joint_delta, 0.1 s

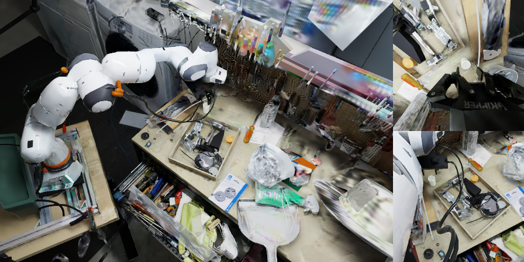R joints -15 38 22 -80 -13 119 0, 732 22 99, 3 4 -100, -12 99 4, 54. Camera 305 -857 1227, 22 53 -82, 92 -39 0

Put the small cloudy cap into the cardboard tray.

R527516481540486459551499
